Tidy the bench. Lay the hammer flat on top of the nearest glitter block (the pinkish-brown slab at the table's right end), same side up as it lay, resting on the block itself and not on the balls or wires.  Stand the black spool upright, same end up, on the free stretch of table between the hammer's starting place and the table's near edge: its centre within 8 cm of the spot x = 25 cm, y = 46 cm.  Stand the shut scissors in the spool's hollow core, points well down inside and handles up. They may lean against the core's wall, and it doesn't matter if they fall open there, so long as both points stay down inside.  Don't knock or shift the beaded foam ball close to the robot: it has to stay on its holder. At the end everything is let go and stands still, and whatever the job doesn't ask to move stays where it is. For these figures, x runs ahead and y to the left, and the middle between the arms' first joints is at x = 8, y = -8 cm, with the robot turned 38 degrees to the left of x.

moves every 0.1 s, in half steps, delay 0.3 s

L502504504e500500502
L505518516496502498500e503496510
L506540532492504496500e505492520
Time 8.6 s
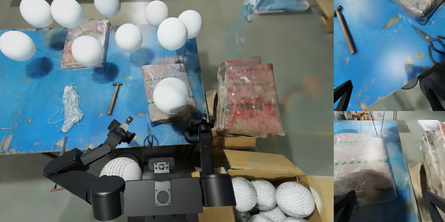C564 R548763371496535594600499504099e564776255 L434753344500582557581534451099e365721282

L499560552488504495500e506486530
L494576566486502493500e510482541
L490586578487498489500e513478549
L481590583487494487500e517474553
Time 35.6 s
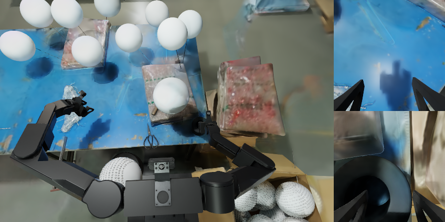C564 R559787365495583555600501507064e616731291 L378750377539581544576499435067e363676290

R509502515
R509502511
R504498508
R502496506
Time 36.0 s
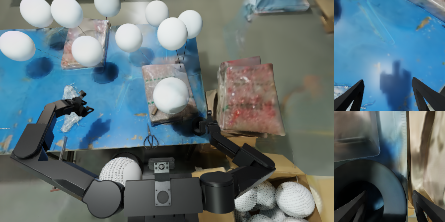C564 R561788367497583556600500507064e616731291 L378750377539581544576499435067e363676290

R500494506
R500494506
R500492508
R500492506
R500494506
R500494506
R502494506
R500496504
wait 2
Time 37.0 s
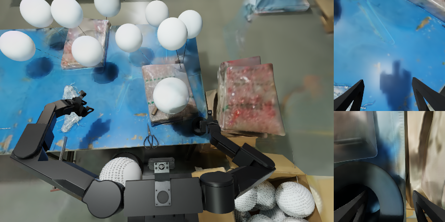C564 R561788367497582557600499506064e616731291 L378750377539581544576499435067e363676290

R500498502500500500460
R500498502500500500460
R500500500500500500460
R502502500500502500466
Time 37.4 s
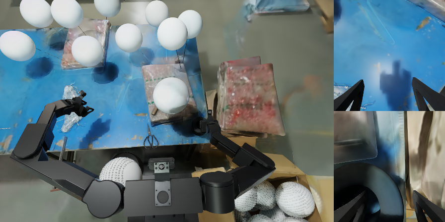C564 R561788368497582557600499506051e616731292 L378750377539581544576499435067e363676290

R504502498500502500466
R502502498500500500466
R503482478
R502460460
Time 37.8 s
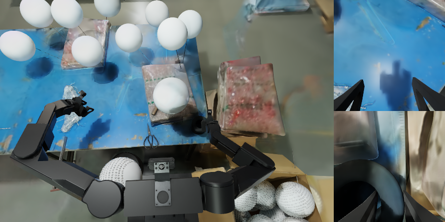C564 R561788368497582557600500506036e616731292 L378750377539581544576499435067e363676290

R471452452502492500490
R445458455504484500467
R432472464502482504467
R426478470502482504467
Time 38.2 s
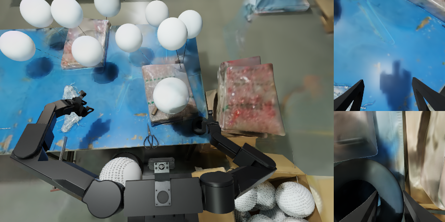C564 R561784363499583556600499504034e617730291 L378750377539581544576499435067e363676290

R417476481506482504490
R403474484506478504490
R428476490506484504490
R434476490506486504490
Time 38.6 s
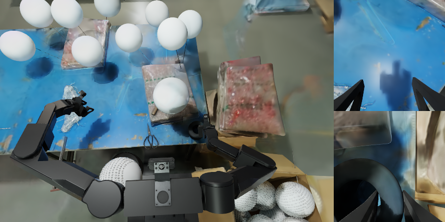C564 R551783356495584554599498513034e615731293 L378750377539581544576499435067e363676290

R433478486506486502490
R409474483506480506490
R425476484504482508490
R433476486506484506490
